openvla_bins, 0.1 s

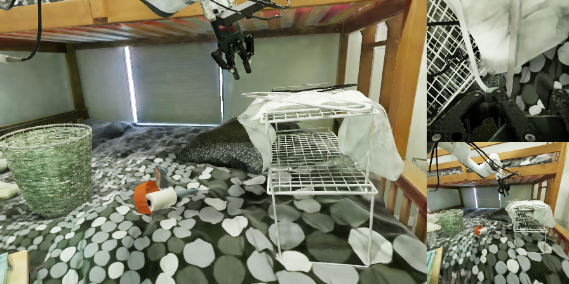R 86 -206 798, 38 83 41, -81 51 -28, 41. Camera 492, -5 -96 -29

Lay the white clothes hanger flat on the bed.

130 133 132 128 128 128 117
